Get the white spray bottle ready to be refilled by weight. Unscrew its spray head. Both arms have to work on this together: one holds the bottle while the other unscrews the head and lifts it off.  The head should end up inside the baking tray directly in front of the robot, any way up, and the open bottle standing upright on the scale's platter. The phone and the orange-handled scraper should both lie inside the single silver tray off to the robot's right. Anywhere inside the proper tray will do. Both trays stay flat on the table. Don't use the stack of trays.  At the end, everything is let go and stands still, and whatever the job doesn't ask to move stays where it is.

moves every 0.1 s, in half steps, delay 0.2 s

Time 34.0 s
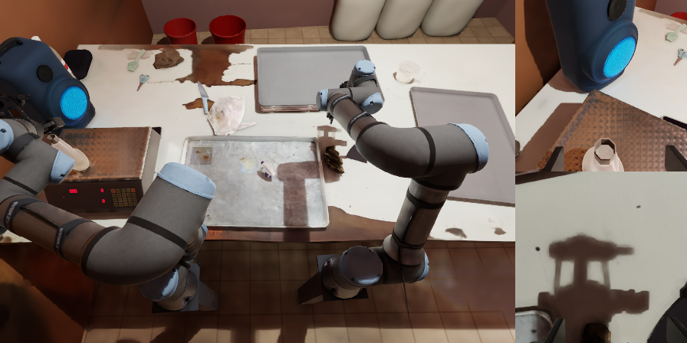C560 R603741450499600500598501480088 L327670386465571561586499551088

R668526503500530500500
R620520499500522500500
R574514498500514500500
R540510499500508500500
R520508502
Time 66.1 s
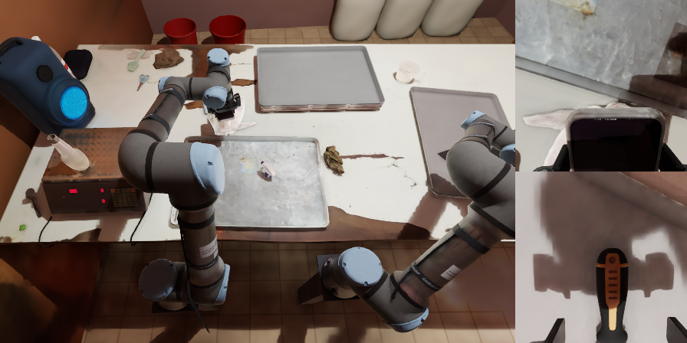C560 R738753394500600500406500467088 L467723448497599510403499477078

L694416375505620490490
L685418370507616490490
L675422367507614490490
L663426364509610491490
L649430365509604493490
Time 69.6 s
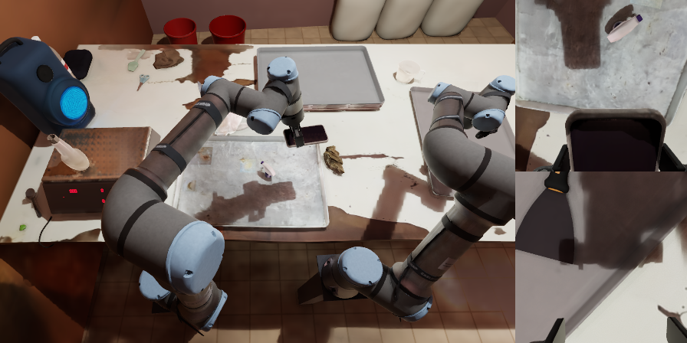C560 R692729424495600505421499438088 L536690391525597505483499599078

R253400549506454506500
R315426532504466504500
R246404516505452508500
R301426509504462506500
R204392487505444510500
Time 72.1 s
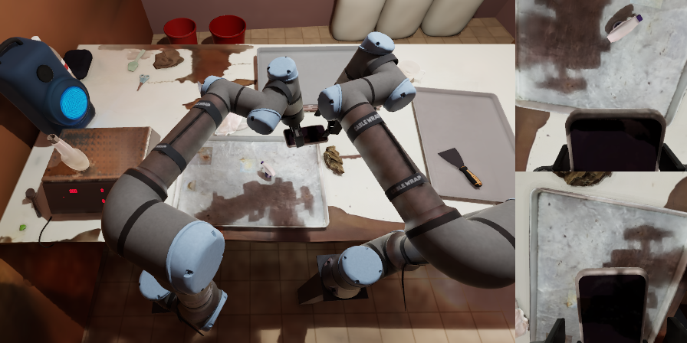C560 R552679395472596496516501401088 L536690391525597505483500599078

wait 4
R498524504
R494570506500498498500
R492594505
R494584506
R496562504
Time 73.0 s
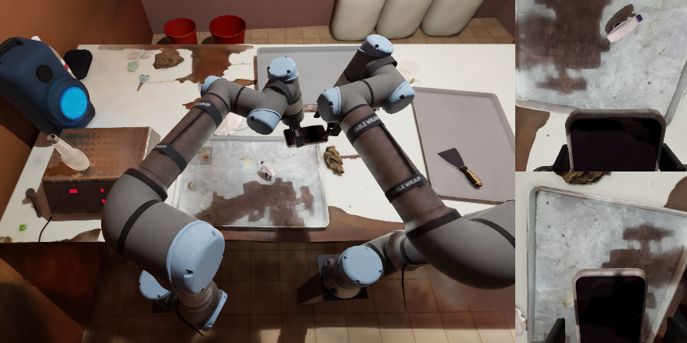C560 R552683394472596496517500401088 L536690391525597505483500599078

R498536502
R498518502
R498508502
R498504502
hold
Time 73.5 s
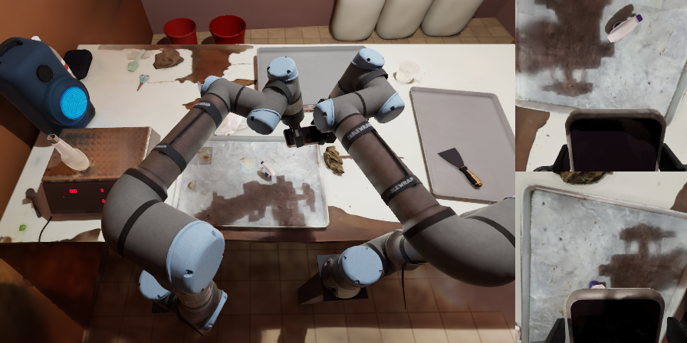C560 R551690394473596495518500402088 L536690391525597505483500599078

hold
hold
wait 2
R502500500500500500460
R502500500500500500460
R502500500500500500460
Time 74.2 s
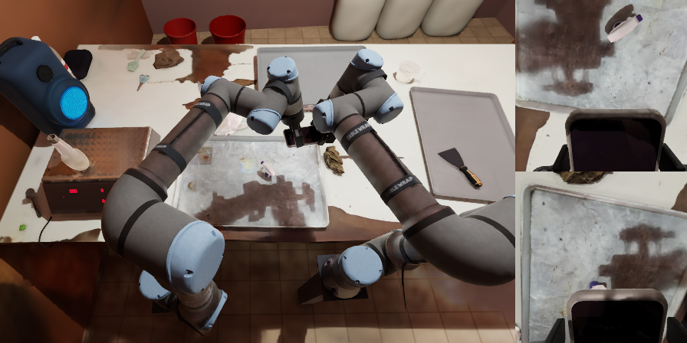C560 R551691395473596495518500402088 L536690391525597505483499599078

hold
R502500500500500500460
R502500500500500500460
R502500500500500500460
R502500500500500500460 L500500500500500500514
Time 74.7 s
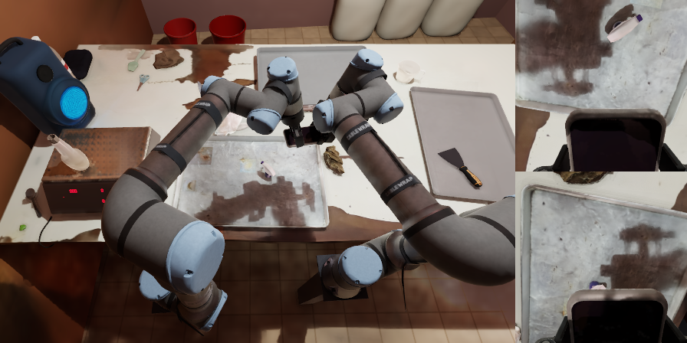C560 R551691395473596495518500402078 L536690391525597505483499599078

L500498500500500500510
L500498500500500500510
L500496500500500500510
L498486498500500500510
L494478498
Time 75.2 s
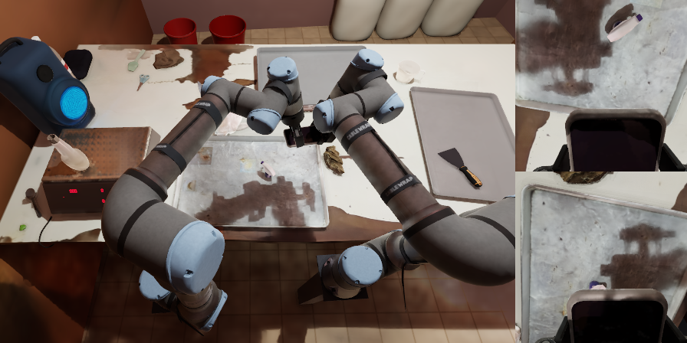C560 R551691395473596495518500402077 L536690391526597505483499599083

L492468497
L492462497
L492460497
L492458497
L494468500
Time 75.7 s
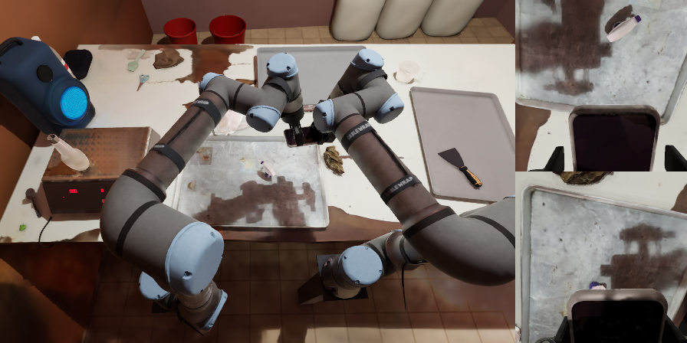C560 R551691395473596495518500402077 L535686391526597505483499599087

L494478500
L496488500
L498494500
hold
hold
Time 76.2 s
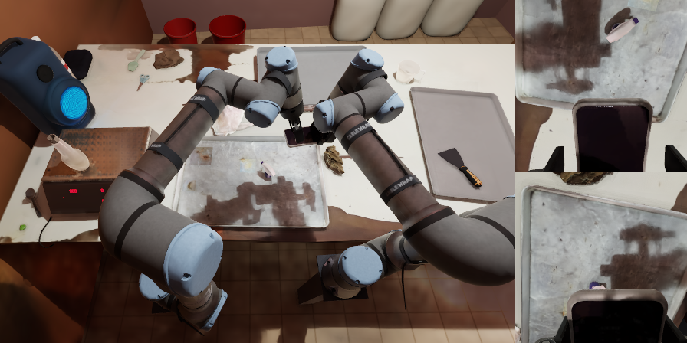C560 R551691395473596495517500402078 L534682391526597505483499599087

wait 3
R503500510500504500490
R517498539500514500490
R542500583500528498490
R575504638500548498490
R619512692498568496490
R672526738498588496490
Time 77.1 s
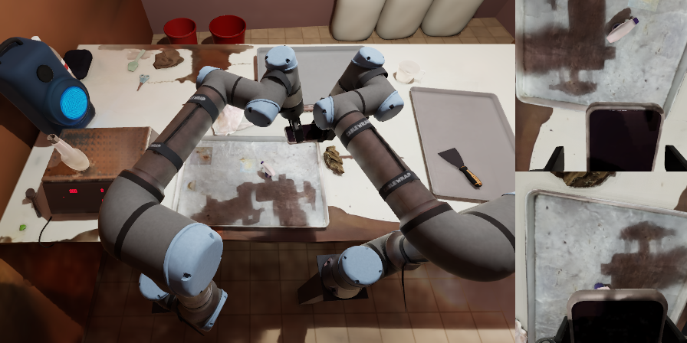C560 R553691399473596497513500401077 L534682391526597505483499599087

R649524696498572496490
R698542716498584496490
R654534656498562498490
R717556681498578498490
R672546636500560498490
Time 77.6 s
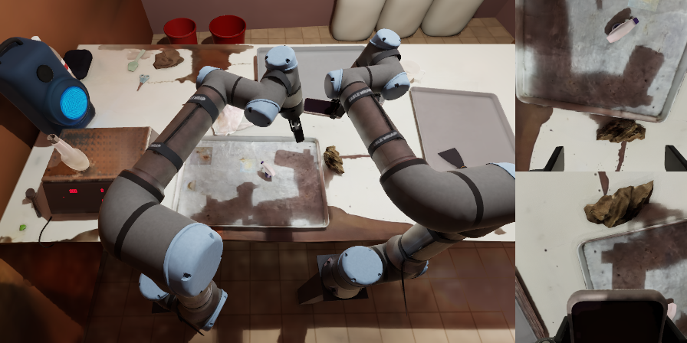C560 R574694429475597506475500403077 L534682391526597505483499599087

R748572662500580498490
R699560620500562498490
R778590636500582498490
R721574599500564498490
R803606604500582498490
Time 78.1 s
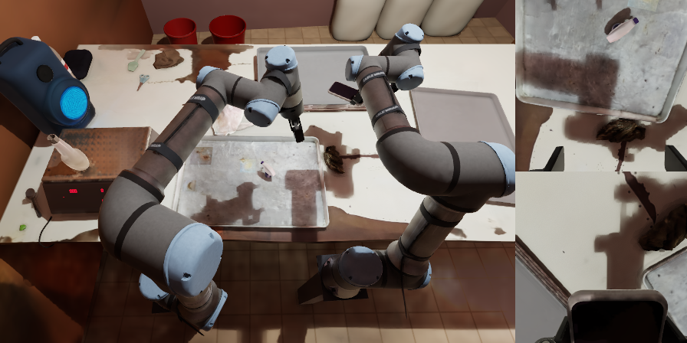C560 R607703454481597515439500421077 L534682391526597505483499599087

R739584573500564500490
R816618565500580500490
R748594541500562500490
R815626527500578500490
R744600513500560500490
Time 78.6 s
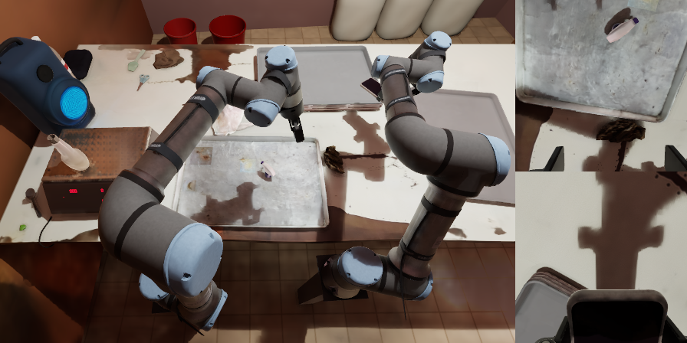C560 R647717468488597521414500449077 L534682391526597505483499599087

R802630491502572500490
R732600486502556500490
R776624463502566500490
R709596464502550500490
R739614444502558500490
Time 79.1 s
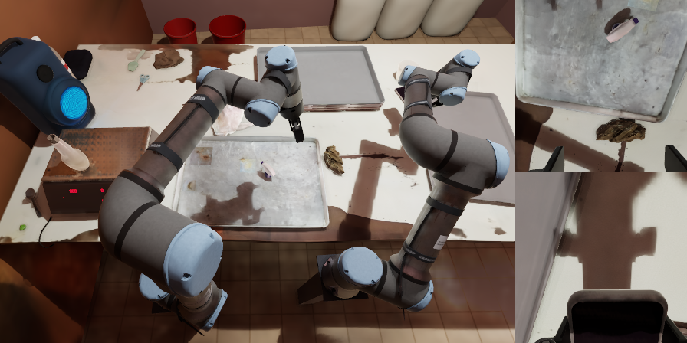C560 R687734469495597524402500481077 L534682391526597505483499599087

R678588452502542500490
R693598439502546500490
R684594432502544500490
R655582438502538500490
R612560453500528500490
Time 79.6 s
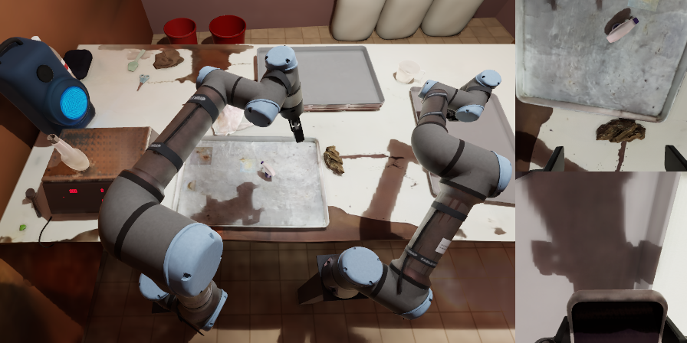C560 R717749462502597526400500506077 L534682391526597505483499599087

R571538469500518500490
R538520481500510500490
R521510490
R511506493
R506504494
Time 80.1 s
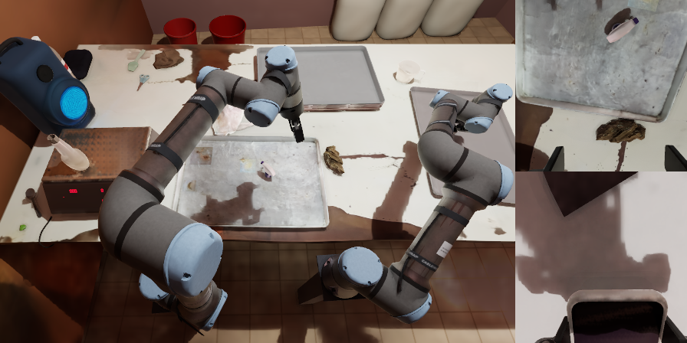C560 R730756456505597526402500517077 L534682391526597505483499599087

R504502496
hold
hold
hold
hold
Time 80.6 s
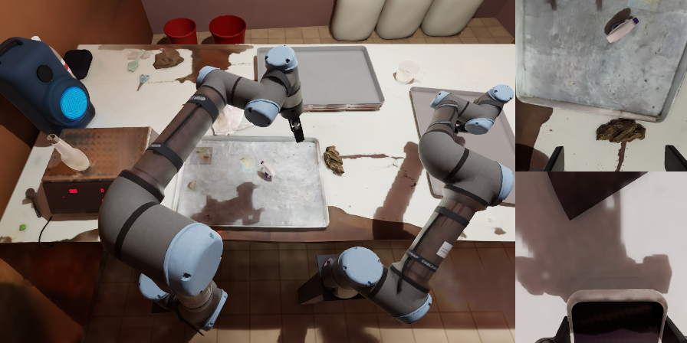C560 R731756456505597526402500519077 L534682391526597505483499599087

hold
R498518502
R500552502
R498570502
R498562500
R498546500
R498526500
R498514500
R498508500
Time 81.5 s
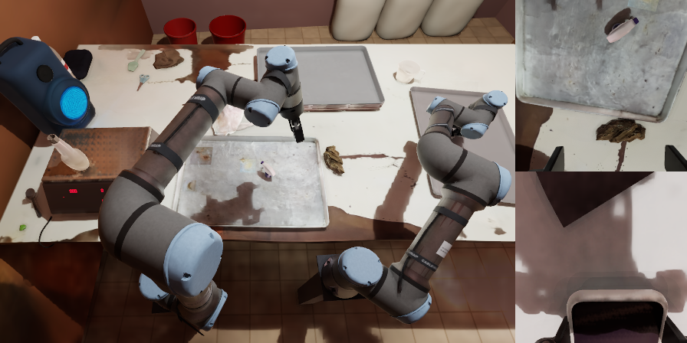C560 R731764456505597526402500519077 L534682391526597505483499599087

R498504500
hold
hold
hold
hold
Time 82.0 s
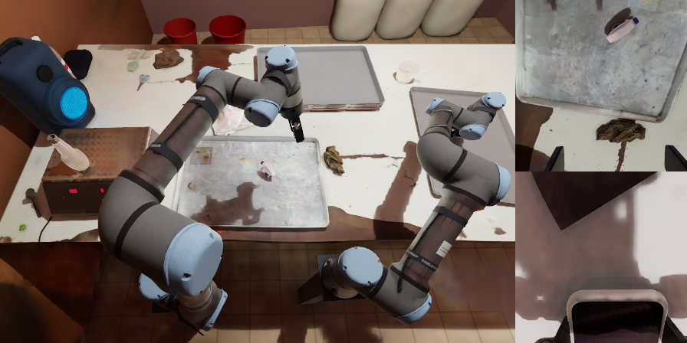C560 R731765456505597526402500519077 L534682391526597505483499599087

R500498502500500500514
R500496502500500500511
R500496502500500500511
R500494502500500500511
R500486500500500500511
R500478500
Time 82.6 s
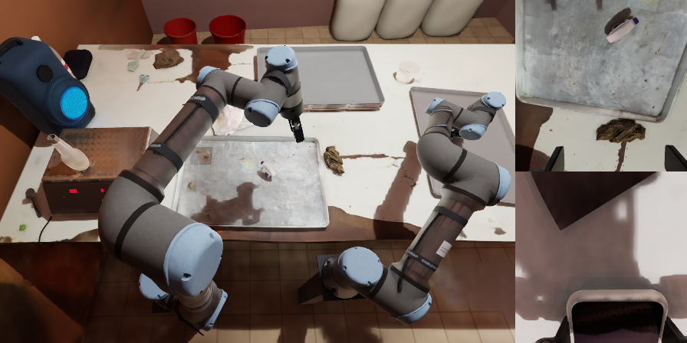C560 R731765456505597526402500518083 L534682391526597505483499599087

R500468500
R502460500
R502454500
R502454500
R502452500
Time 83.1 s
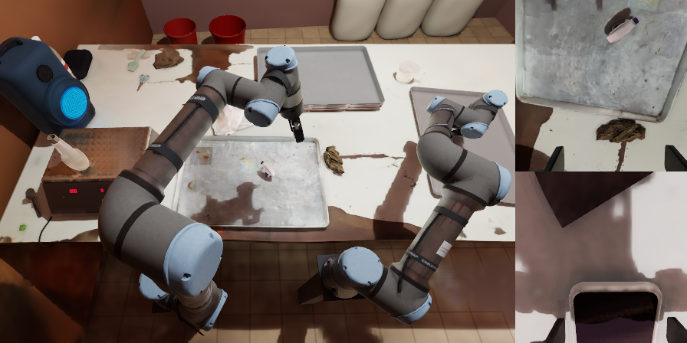C560 R731762456505597525402500518088 L534682391526597505483499599087

R502452500
R502452500
R502452500
R502452500
R500452500
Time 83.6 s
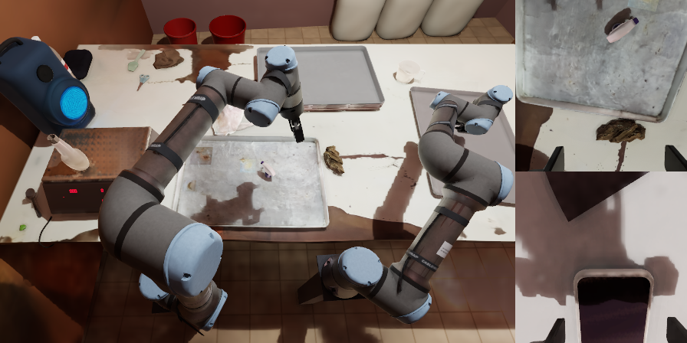C560 R731756456505597525402500518088 L534682391526597505483499599087

R500462500
R500472500
R502480500
R502486500
R502490500
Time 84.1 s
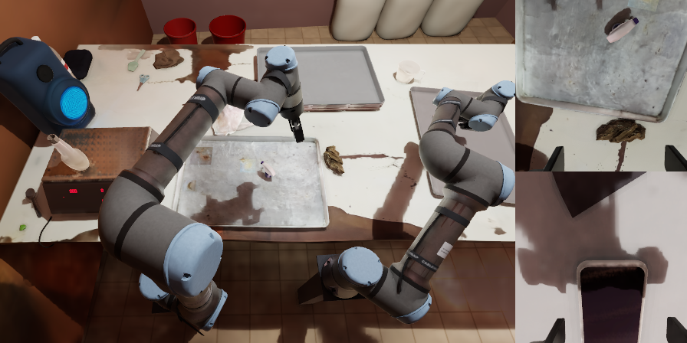C560 R731751456505597525402500518088 L534682391526597505483499599087

R500494500
hold
hold
hold
R500506498
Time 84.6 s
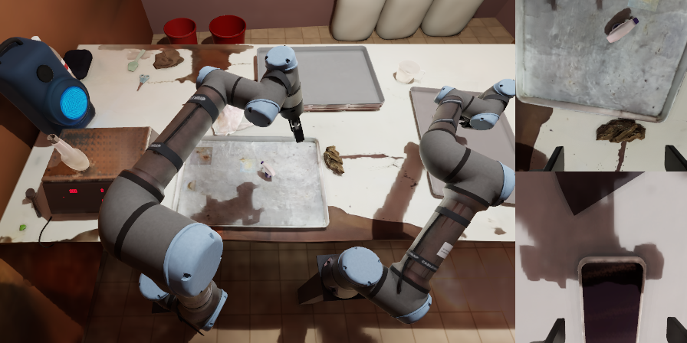C560 R731750456505597526402500518088 L534682391526597505483499599087

R500506500
R500504500
hold
hold
hold
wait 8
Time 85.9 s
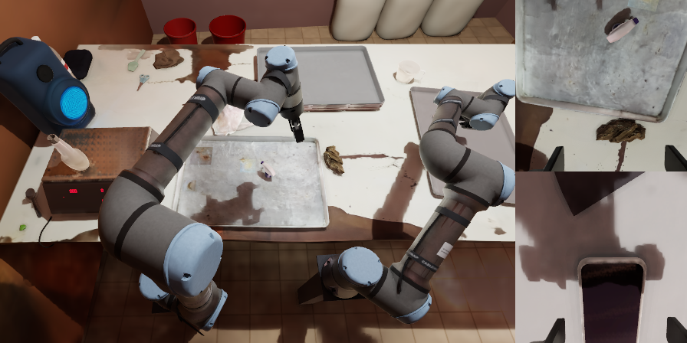C560 R731750456505597526402500518088 L534682391526597505483499599087

hold
hold
hold
hold
hold
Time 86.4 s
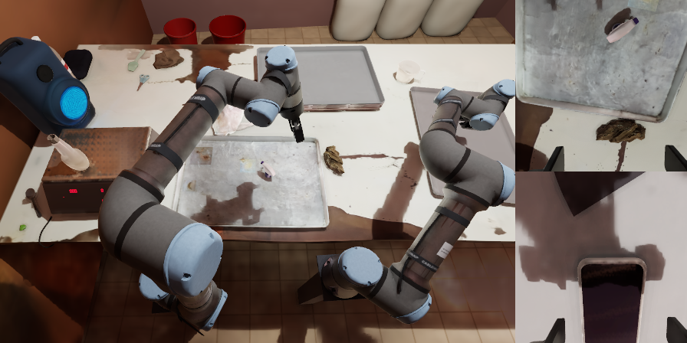C560 R731750456505597526402500518088 L534682391526597505483499599087

done
